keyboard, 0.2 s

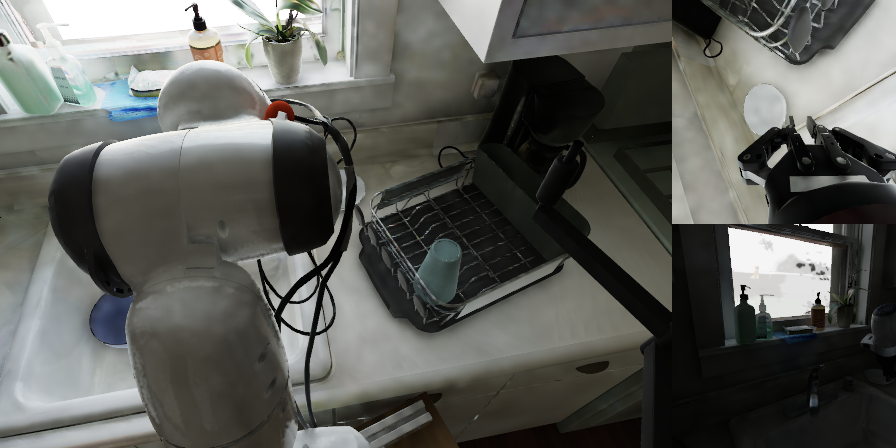R -61 754 657, 44 86 25, -36 43 -83, 28. Camera 835, 0 78 62, 100 0 0

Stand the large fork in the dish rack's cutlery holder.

> a20 f2 s21 e6 j4
